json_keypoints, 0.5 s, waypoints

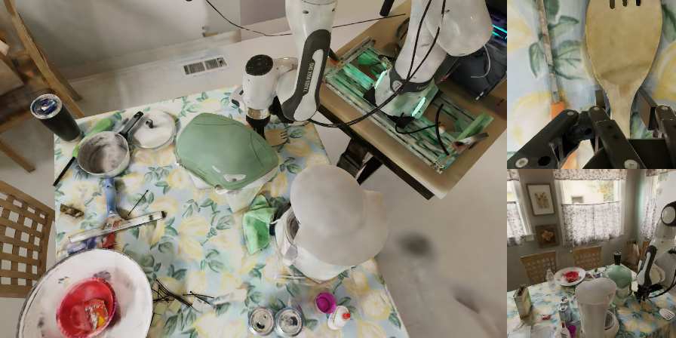R 399 -227 16, 1 0 -100, 49 87 0, 37. Camera 808 215 962, -30 -34 -89, -76 65 1
{"arm": {"points": [398.4, -226.8, 135.8, 384.9, -251.7, 15.7, 413.1, -201.7, 15.9]}}

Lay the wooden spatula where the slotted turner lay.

{"arm": {"points": [378.2, -241.6, 168.0, 374.1, -249.9, 48.0, 383.5, -232.2, 48.1]}}
